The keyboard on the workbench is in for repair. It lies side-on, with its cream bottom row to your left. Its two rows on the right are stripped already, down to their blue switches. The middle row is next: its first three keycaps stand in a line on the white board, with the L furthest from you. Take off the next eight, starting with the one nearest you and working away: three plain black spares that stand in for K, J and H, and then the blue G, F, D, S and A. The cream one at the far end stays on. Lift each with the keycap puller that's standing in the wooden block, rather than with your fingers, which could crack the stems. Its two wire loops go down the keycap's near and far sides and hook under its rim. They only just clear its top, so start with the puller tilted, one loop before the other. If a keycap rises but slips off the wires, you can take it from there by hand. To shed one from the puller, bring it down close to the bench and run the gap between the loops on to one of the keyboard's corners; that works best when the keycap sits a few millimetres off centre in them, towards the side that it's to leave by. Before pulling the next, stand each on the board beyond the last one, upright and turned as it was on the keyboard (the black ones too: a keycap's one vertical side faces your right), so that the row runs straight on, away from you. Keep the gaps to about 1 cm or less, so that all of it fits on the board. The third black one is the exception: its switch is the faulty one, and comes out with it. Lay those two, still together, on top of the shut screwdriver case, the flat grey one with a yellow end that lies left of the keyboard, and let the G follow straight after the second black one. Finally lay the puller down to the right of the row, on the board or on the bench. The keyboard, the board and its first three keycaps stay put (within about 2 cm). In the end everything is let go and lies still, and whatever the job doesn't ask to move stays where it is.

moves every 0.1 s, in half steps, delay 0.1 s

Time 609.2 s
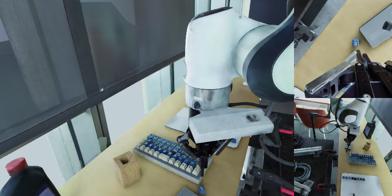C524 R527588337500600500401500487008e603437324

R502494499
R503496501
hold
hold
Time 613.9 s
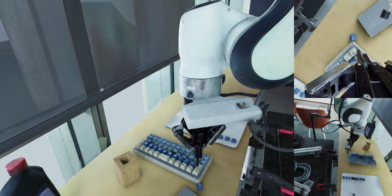C524 R525584343500600500401500486008e604436326

R442436508500480500493
R431454509500478500493
R424466509500474500493
R414476508499472498493
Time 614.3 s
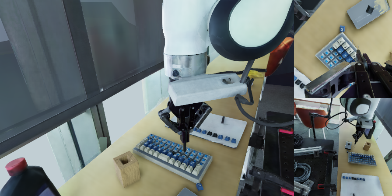C524 R516573346499600500403499477008e606435326

R433490505501478497493
R430494507501478497493
R424492509501476497493
R411486512502472499493
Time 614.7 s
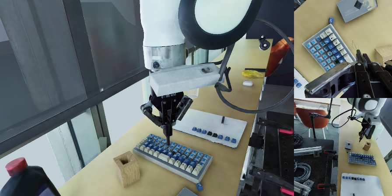C524 R506569348499600499406499466008e602438327

R429490510502480499493
R426492512503480498493
R421494513503480498493
R414494513503478498493
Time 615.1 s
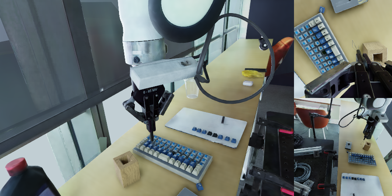C524 R494566350499600499411499454008e596443329

R414502513502484499493
R423510511502490499493
R432516510502494499493
R444518507
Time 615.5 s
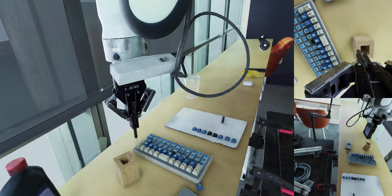C524 R484565352499600498414499449008e591449330

R456516503
R467516501
R474518501
R480518499
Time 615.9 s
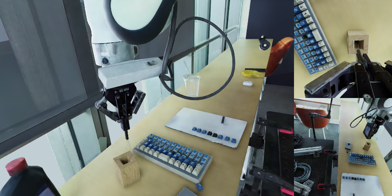C524 R478567353499600498414498449008e587455331

R482520498
R483520497
R483520497
R488516496
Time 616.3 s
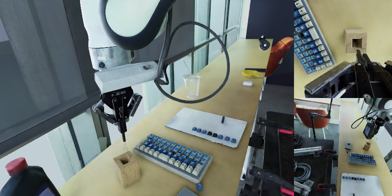C524 R476569354499600498414498449008e585457332

R489510495
R494506495
R495504493
R498504494
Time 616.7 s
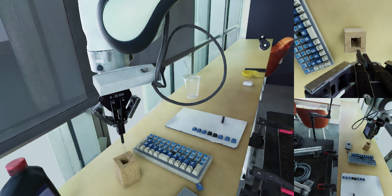C524 R475570354499600498414498449008e584459332

R498504494
R498504494
R499502496
hold
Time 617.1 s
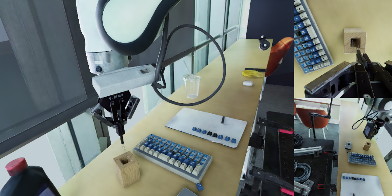C524 R475570353500600499415499447008e584459332

hold
hold
hold
hold
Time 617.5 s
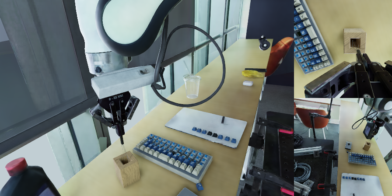C524 R475571353500600499415500448008e584459332

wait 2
R497502499
R497506499
R496510501
R498512501
R498516501
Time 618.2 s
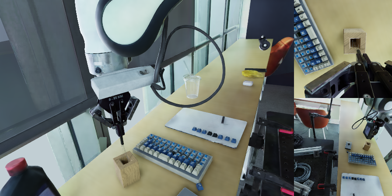C524 R475571353500600499415500448008e583460332

R497520502
R496518501
R494520502
R494520502
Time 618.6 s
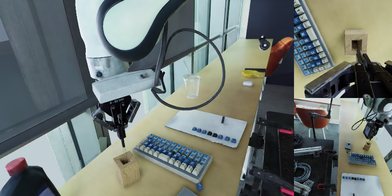C524 R475573353501600499415501448008e583461332

R494520502
R493522500
R492522498
R492522498
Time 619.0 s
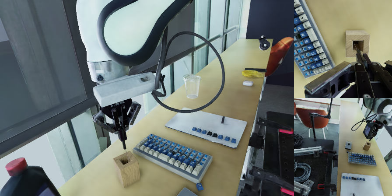C524 R476575353502600499415501448008e582462332

R492524498
R492524498
R492522498
R492524498
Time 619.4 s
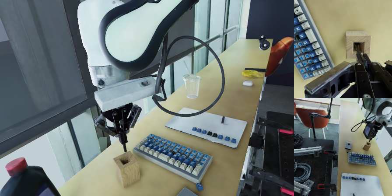C524 R476578353502600499415501448008e582463333

R492524498
R492522498
R492522498
R491524501
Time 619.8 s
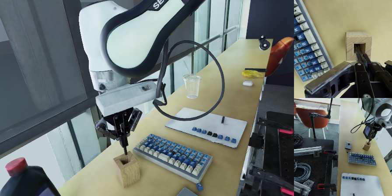C524 R476580353502600499414501448008e581464333

R491522501
R491524501
R491524501
R491522501
